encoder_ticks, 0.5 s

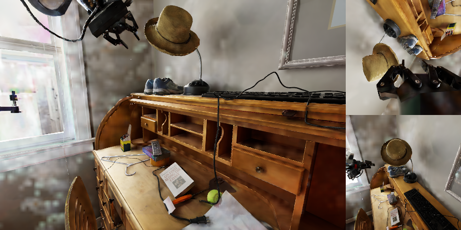R joints 37 -25 -43 -117 22 158 -78, 643 -113 657, 89 21 -42, -42 74 -53, 55. Camera 239 -661 458, 77 61 -18, 62 -78 1
2473,1767,1555,721,2301,3847,1157,55

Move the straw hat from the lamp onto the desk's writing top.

2761,1777,1318,871,2428,3855,904,53
